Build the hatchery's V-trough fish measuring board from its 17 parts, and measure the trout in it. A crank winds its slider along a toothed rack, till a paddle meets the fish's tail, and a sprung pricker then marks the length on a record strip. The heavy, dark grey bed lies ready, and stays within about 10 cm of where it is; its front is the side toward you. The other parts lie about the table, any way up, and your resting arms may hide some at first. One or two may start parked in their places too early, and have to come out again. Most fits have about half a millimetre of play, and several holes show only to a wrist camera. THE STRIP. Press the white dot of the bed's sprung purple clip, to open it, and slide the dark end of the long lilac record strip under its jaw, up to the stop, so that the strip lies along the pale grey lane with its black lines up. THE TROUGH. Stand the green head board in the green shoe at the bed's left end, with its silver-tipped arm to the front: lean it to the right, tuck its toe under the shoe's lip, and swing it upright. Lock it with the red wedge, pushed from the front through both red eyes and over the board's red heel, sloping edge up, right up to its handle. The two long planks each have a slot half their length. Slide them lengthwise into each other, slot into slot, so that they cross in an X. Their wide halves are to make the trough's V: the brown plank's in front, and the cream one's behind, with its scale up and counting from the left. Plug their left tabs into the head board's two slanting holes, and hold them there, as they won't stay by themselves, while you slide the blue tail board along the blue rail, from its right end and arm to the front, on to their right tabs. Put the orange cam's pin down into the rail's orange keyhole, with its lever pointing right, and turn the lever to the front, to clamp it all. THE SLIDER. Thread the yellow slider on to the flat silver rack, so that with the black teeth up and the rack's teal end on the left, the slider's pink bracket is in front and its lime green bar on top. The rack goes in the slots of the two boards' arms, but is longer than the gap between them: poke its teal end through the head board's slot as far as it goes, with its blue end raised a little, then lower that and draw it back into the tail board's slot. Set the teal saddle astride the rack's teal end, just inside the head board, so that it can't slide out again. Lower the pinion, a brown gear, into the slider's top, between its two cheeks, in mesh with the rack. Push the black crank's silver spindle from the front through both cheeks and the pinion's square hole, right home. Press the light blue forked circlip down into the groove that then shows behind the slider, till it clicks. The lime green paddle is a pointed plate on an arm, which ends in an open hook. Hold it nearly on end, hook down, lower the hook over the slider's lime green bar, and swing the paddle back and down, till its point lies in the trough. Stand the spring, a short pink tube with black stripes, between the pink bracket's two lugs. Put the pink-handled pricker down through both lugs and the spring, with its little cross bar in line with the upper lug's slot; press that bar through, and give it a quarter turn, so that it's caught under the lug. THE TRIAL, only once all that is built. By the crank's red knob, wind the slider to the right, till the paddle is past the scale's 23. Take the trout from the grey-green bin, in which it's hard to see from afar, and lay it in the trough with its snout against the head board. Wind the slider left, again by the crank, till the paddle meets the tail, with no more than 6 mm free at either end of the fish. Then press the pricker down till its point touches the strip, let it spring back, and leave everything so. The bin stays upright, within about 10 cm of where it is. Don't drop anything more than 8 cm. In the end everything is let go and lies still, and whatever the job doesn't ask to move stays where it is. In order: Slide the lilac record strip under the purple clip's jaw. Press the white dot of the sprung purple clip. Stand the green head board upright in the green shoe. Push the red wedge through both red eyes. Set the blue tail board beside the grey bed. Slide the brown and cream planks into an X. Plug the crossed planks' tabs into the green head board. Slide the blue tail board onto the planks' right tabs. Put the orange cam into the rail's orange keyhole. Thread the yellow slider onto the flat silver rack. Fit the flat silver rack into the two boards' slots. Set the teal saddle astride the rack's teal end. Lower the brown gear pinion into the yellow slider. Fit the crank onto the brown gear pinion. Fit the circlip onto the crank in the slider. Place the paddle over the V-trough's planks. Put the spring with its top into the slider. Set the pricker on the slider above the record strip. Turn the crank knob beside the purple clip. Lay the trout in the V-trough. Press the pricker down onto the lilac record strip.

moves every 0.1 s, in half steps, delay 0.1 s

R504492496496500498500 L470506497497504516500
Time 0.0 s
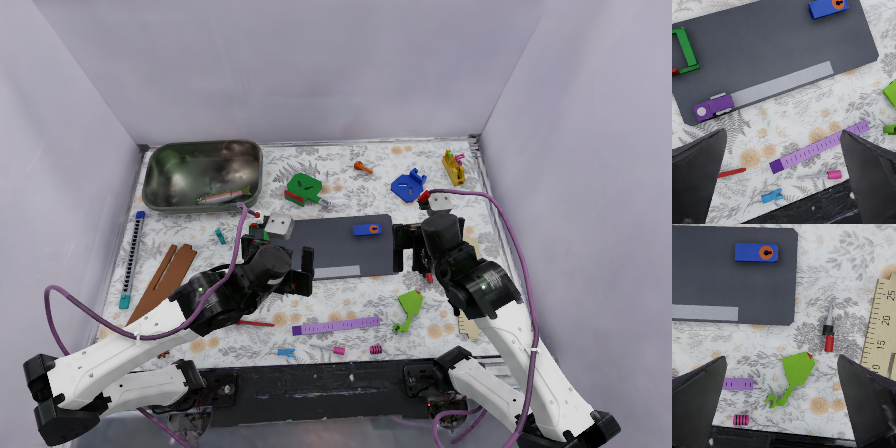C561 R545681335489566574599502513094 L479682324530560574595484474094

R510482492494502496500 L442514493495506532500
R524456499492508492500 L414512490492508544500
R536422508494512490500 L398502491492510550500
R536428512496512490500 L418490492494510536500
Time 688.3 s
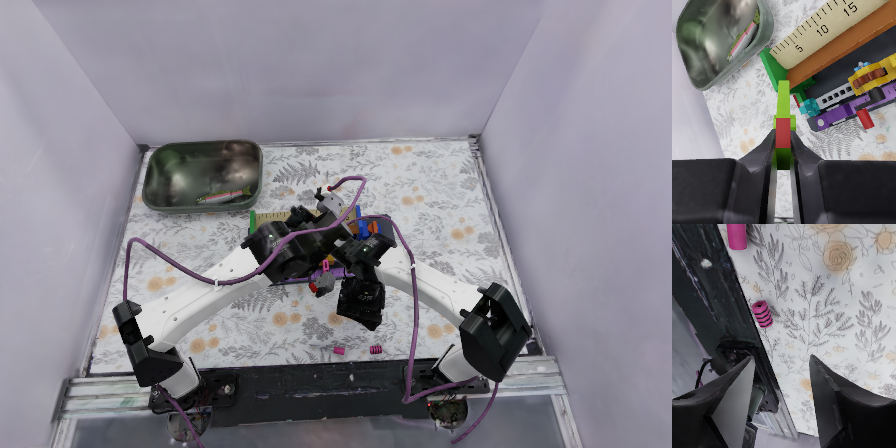C561 R522719303487596475514527595048 L476676340484562577578555471008

R519528477527484471500 L551530528497466444493
R519528477529486471500 L559534533499466442493
R517528477529484471500 L566540535501466442493
R517530475529484471500 L574544537501466440493
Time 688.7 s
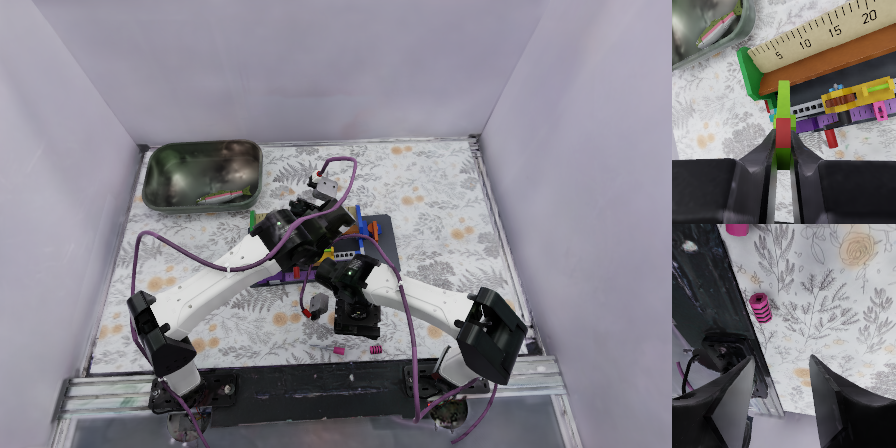C561 R523722298503599485504515599048 L480680345483565574591539486008

R515530477525486473500 L578544536503468440493
R515532479523488475500 L577540532503472444493
R515530483519492477500 L569534527504478450493
R515524489517496485500 L557520519504484458493
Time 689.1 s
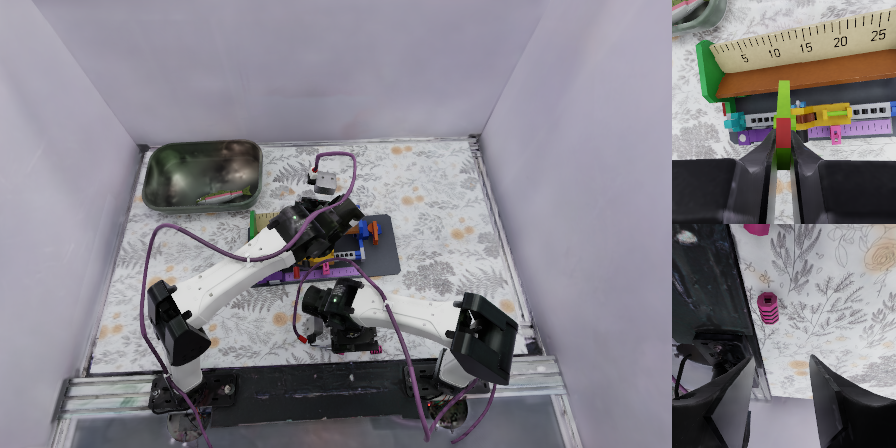C561 R523725293515599495494506600048 L487687350484567573598521502008

R512522491513498487500 L549518514502490466493
R510520490513498489500 L544520508499494472493
R511520486511496488500 L540526504497496478493
R511518486508496490500 L538528502497498480493
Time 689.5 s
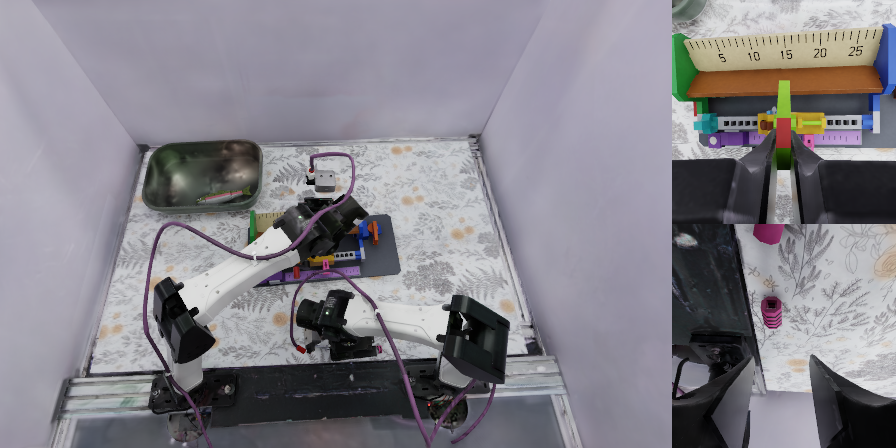C561 R523727291520598499490503599048 L491688352487566573599510509008

R511516488508498492500 L536530500497500482493
R510518490508498492500 L536530498495502484493
R511518488508498490500 L536534496495502484493
R510518490508498490500 L534532494495502486493
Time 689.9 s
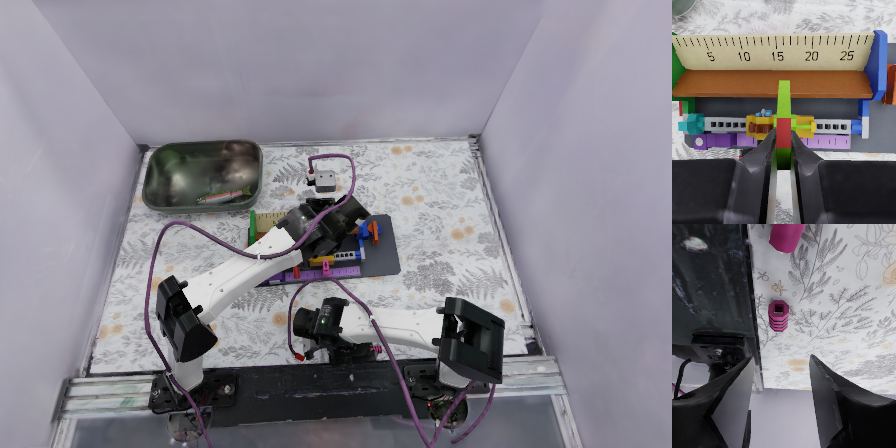C561 R522728289522598501486502599048 L493690353487566574599505512008

R512516495508500492500 L530528493495504488493
R512512499508502494500 L526524493494504490493
R512510501506502496500 L524522493494504490493
R512510499506502496500 L522522491494506492493
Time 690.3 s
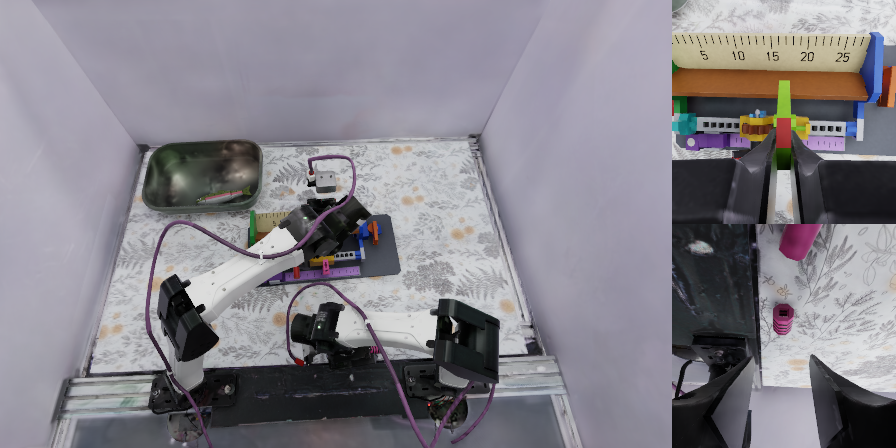C561 R522729288524597502485502599048 L494691353488566574599503514008

R512510499506502496500 L522522491494506492493
R510510498506502496500 L520518491494506494493
R506506500 L516508493496504494493
R502502502 L512502497
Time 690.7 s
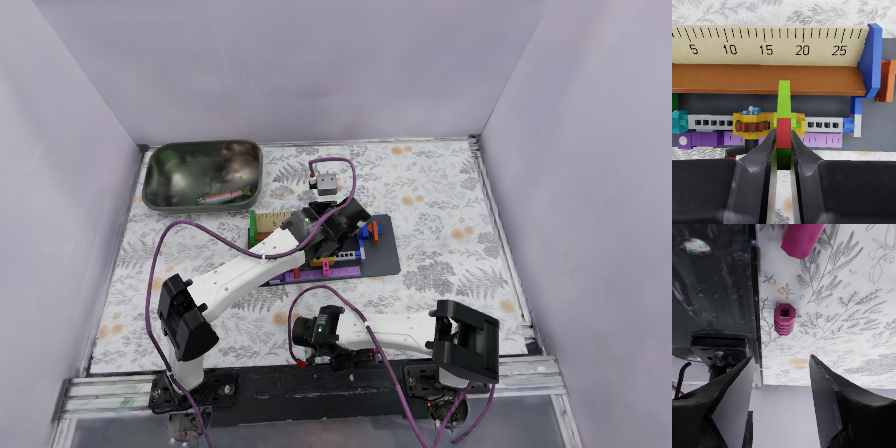C561 R524730288525597504485500599048 L496694352490568572599501512008

L506500498
hold
hold
hold
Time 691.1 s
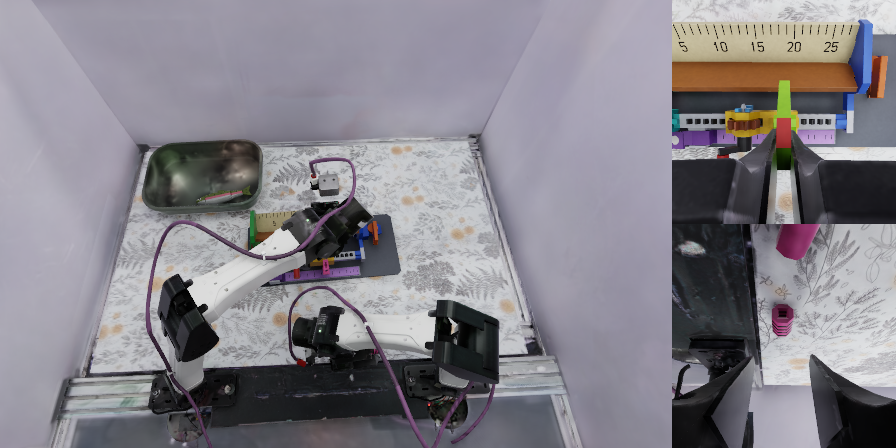C561 R524730288525597505486499599048 L497694352493569572599499511008

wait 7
L496502500
L496504498
L496508498
L496512498
L498508498
hold
L502496502
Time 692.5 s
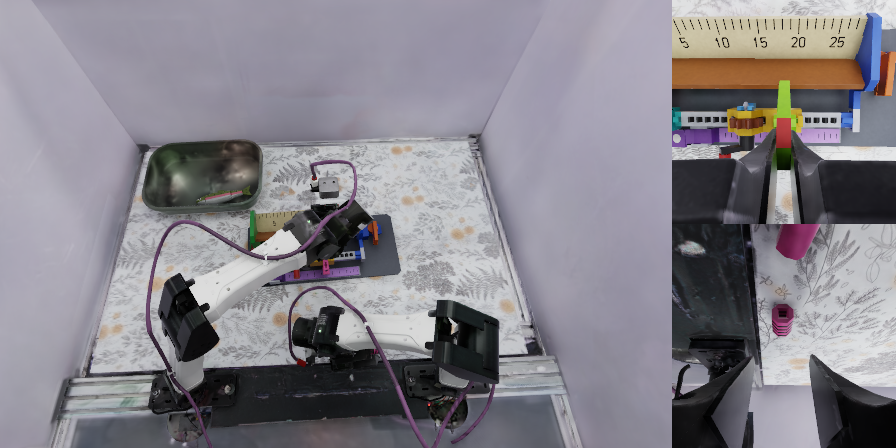C561 R524730288525597505486499599048 L496696351491570571599501511008

L502496502
L500496502
L500496502
L500494502
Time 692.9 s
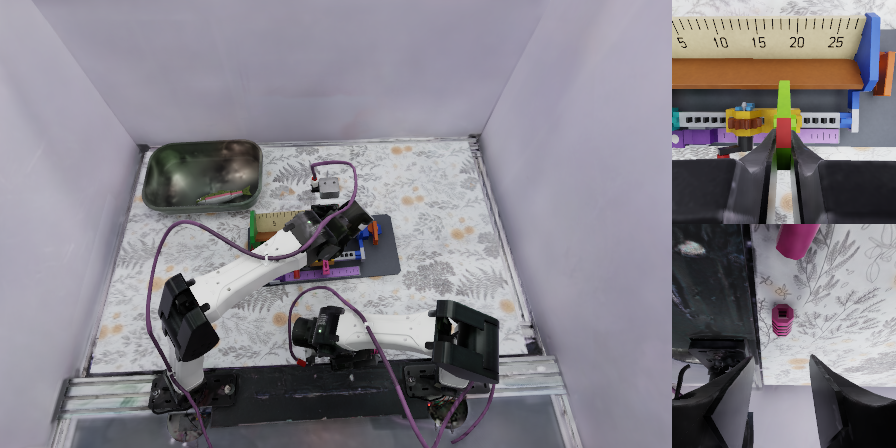C561 R524730288525597505486499599048 L497696351492570571599501511008

L500492502
L498492500
L498492500
L496494500
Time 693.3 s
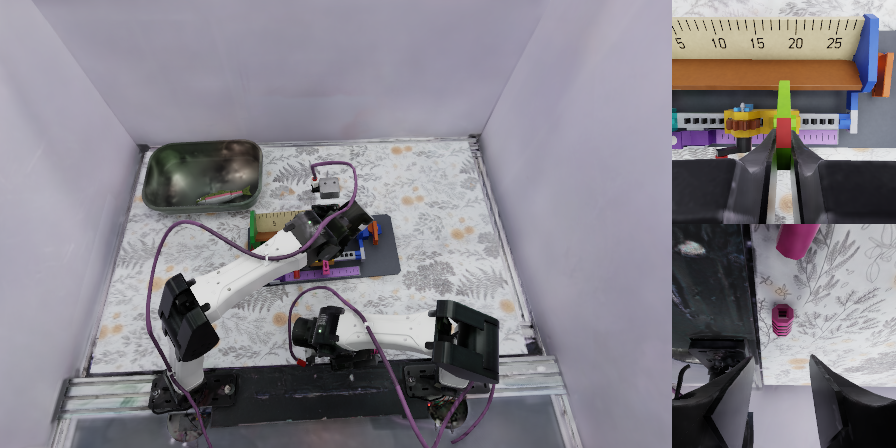C561 R524730288525597505486499599048 L497697352492569572599500511008

L498492500
L498492500
L498492500
L498492500
L498494500
L500500502
L500508502
L502516502
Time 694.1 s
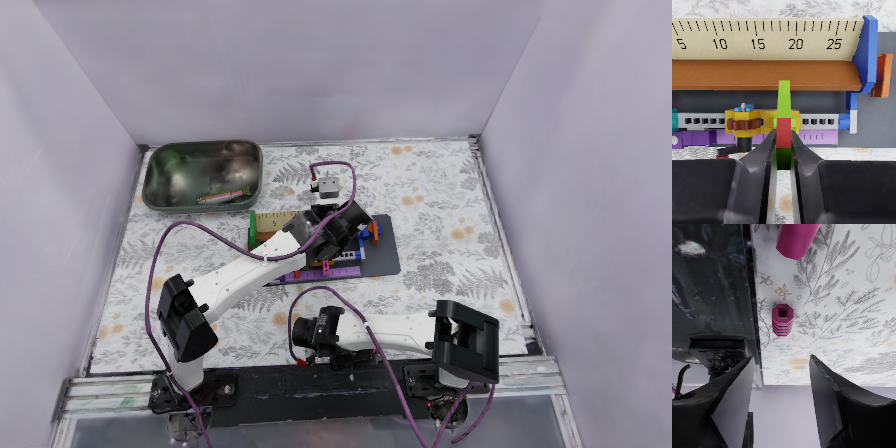C561 R524730288525597505486499599048 L497696352492569572599499511008

L500520500
L502520502
L500520500
L500520500
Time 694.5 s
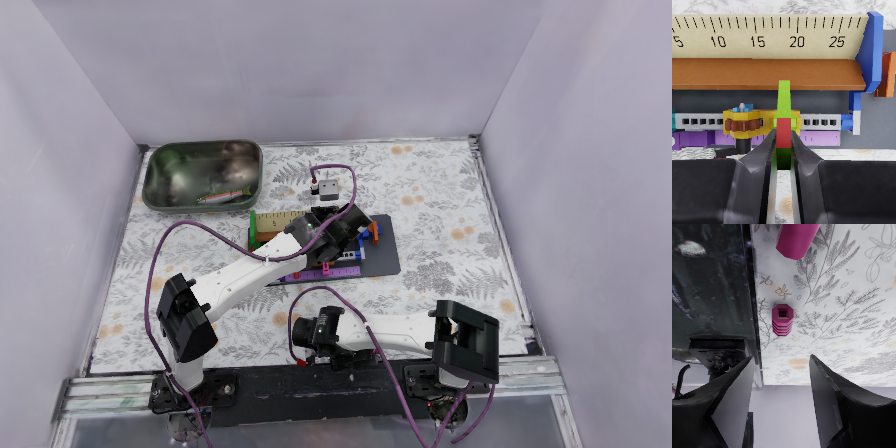C561 R524730288525597505486499599048 L497699352492569572599500511008

L500514500
L500508500
L502504500
hold
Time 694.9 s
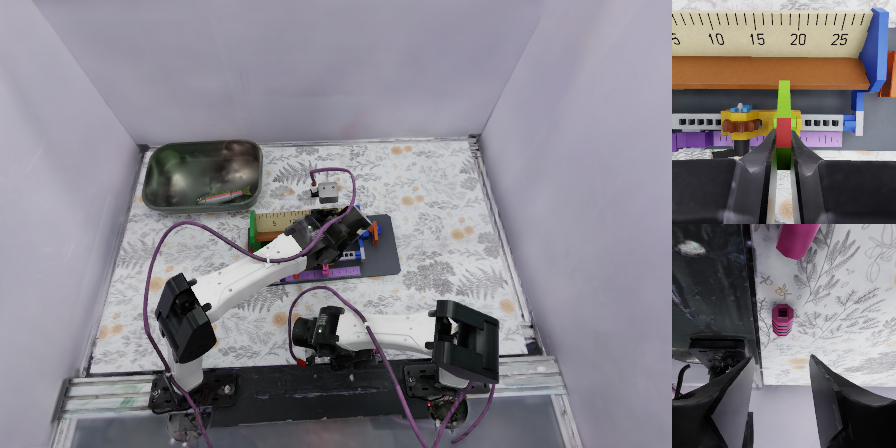C561 R524730288525597505486499599048 L496700351492569572599500512008

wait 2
L498504510496500502507
L491508520492500504500
L490510534486500503500
L494514546482502501500
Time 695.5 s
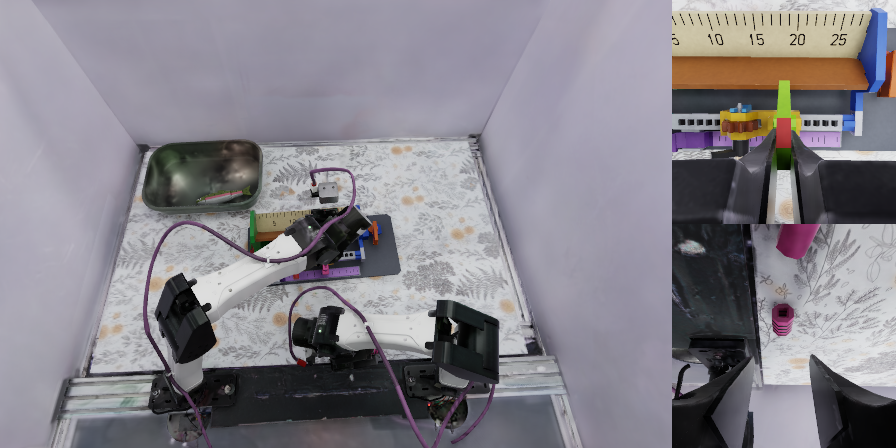C561 R524730288526597505486499599048 L497700352492569572599499512008

L493528556478502501500
L493538560480502501500
L493546560480502501500
L495550558480502503500
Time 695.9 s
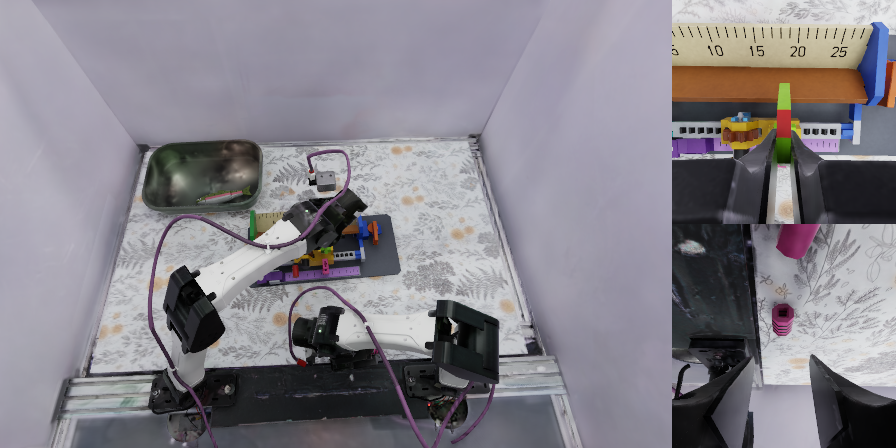C561 R524730288526597505486499599048 L496700358493574567599499512008

L496552554480504503500
L496558550478504501500
L496562542478504501500
L498564534478504501500
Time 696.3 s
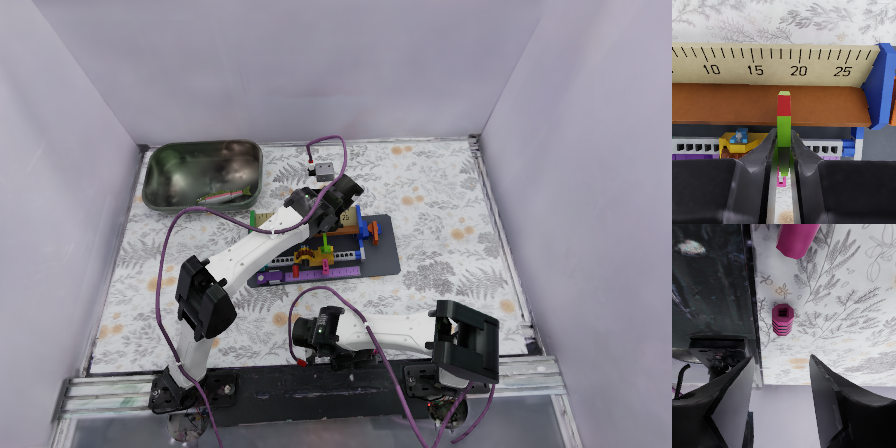C561 R524730288526597505486499599048 L495703365493578563599499513008

L501564526480504501500
L501556518482504501500
L501552514484504501500
L501552514484504501500
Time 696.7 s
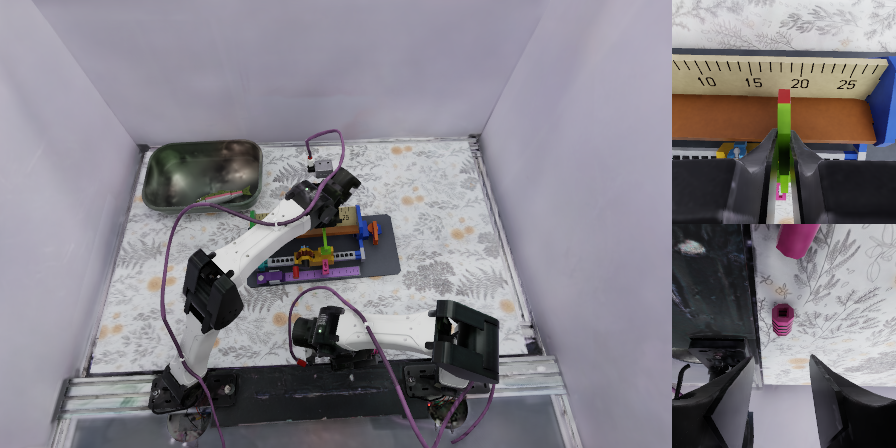C561 R524730288526597505486499599048 L495707368493580559599499513008

L499556514484504501500
L499560516482502501500
L499564518482502501500
L499560514484502501500
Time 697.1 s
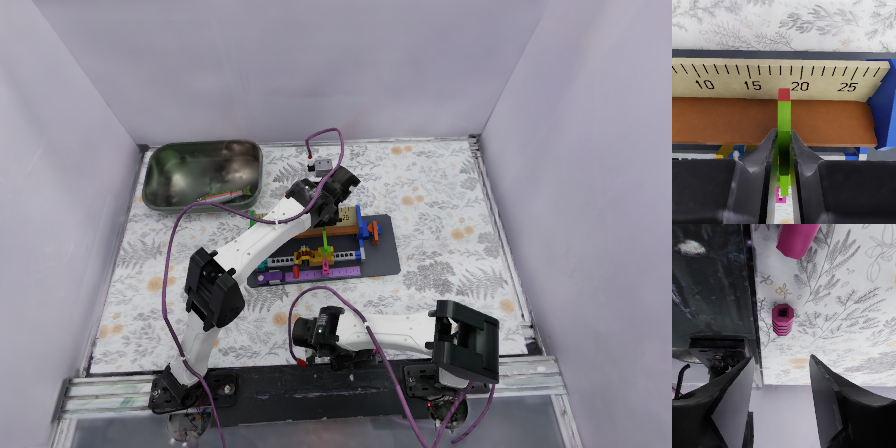C561 R524730288526597505486499599048 L495708369493581558599499513008

L500556510484502501500
L500546506486502501500
L500546504486502501500
L500544504486502501500
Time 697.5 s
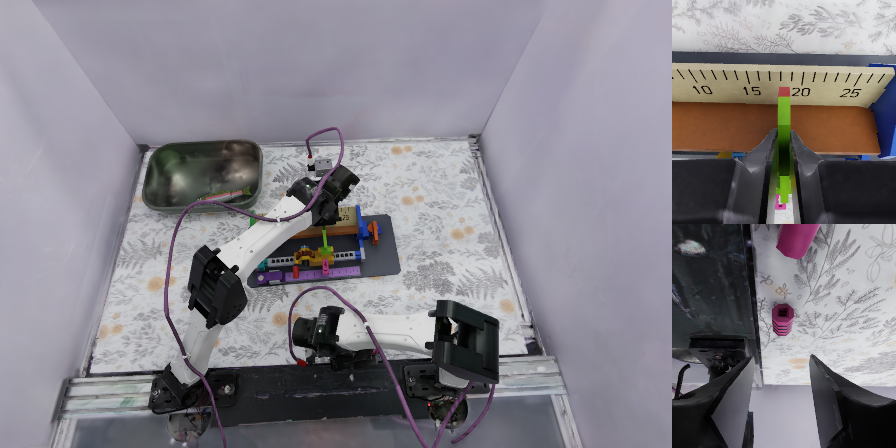C561 R524730288526597505486499599048 L494709370493582557599499513008

L500544504486504501500
L500542502488502501500
L500532498490502502500
L502516492494502502500
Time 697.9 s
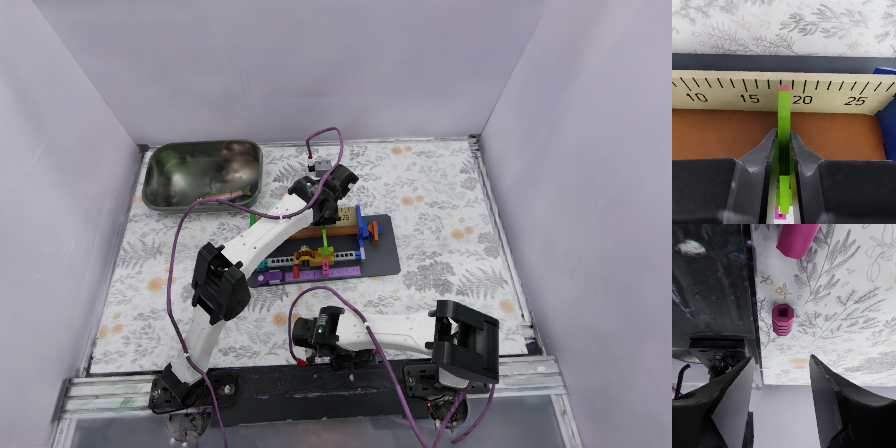C561 R524730288526597505486499599048 L494714372493584554599500513008

L502504490
L502504490
L500504490
L498502492
L496504494
L496504494
L498502494
L498502496
L498502496
L498502496
L498502496
L498502496
L498502496
hold
L498502496
hold
L498502496
R498510502500502502486 L498502496498502500518
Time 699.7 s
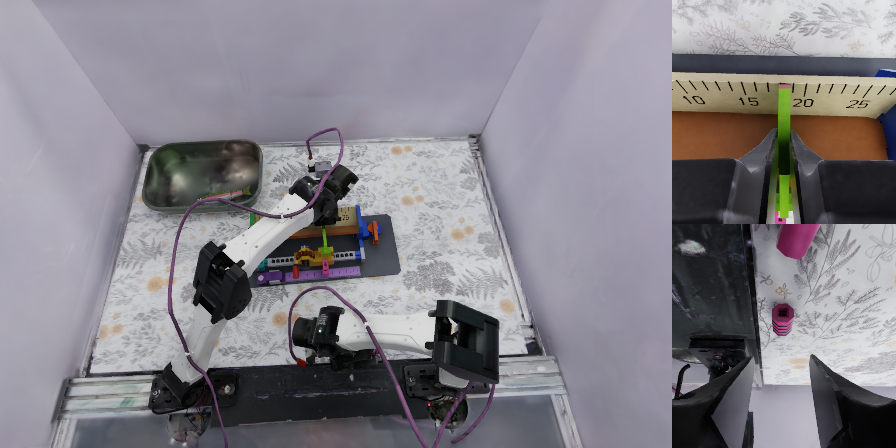C561 R524730288526597505486499599048 L494715372493584554599500513008

R498518502500504506486 L498502498498502500518
R500528504500506506489 L500500500500500500515
R498534504500508508500 L505490514508498496500
R494534508500506510500 L507486518510498494500
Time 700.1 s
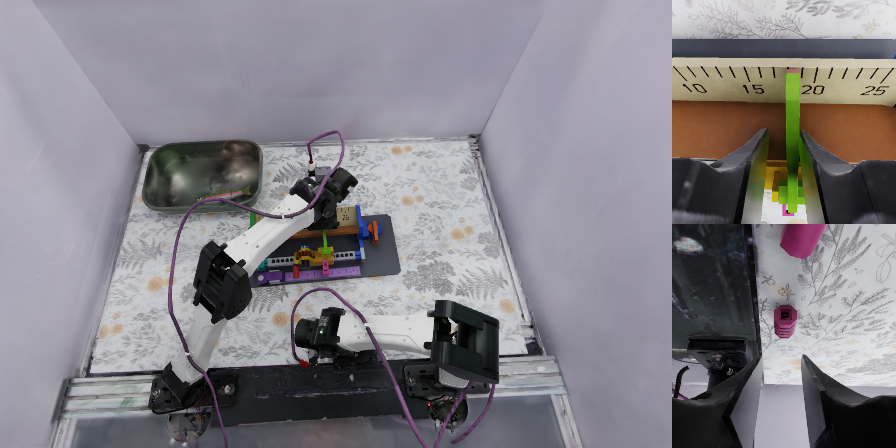C561 R526732288527596505486499599034 L493717369492587548599503512025

R492536508502504510500 L509484518510498494500
R490536506502504510500 L508476508508498496500
R490538506502502508500 L506466496506498500500
R492536506502502506500 L501450484
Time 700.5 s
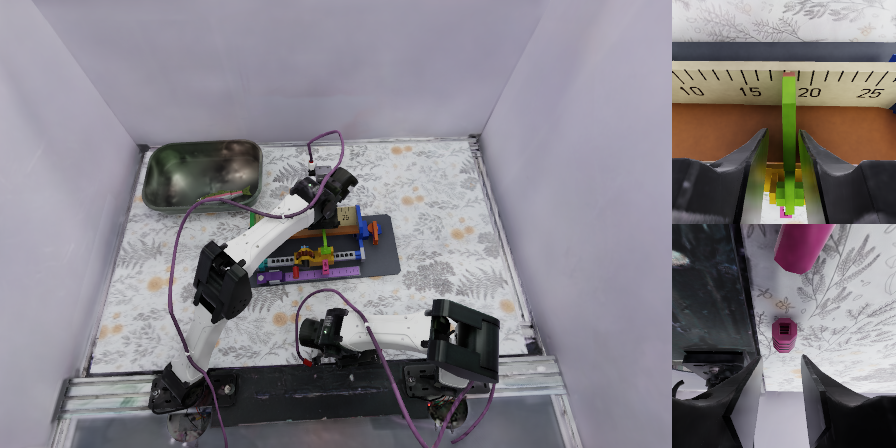C561 R527736288526597504487499599034 L493717369492587549599502512025

R496536506 L499436476502498502500
R496530506 L495438478
R494522506 L495432486504494500500
R490514506 L494440490506494498500
